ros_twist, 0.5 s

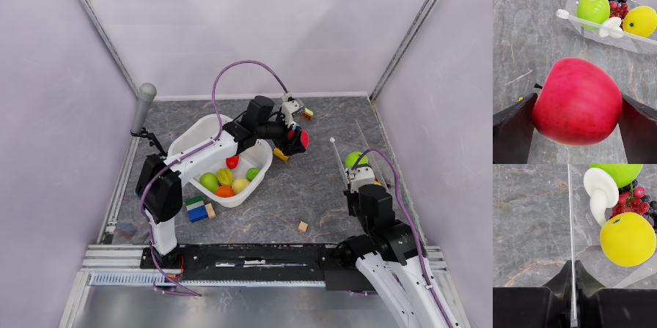R 174 -306 139, 81 -8 -57, 8 -97 25, 2. L 337 -131 221, 21 -90 -38, -93 -30 21, 74. Camera -112 15 853, 50 3 -87, 1 -100 -3

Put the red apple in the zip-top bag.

right_twist: {linear: {x: -0.001, y: 0.009, z: -0.009}, angular: {x: -0.06, y: 0.00, z: 0.00}}
right_gripper: {position: 0.000}
left_twist: {linear: {x: -0.024, y: -0.079, z: -0.020}, angular: {x: -0.08, y: -0.06, z: -0.38}}
left_gripper: {position: 0.034}
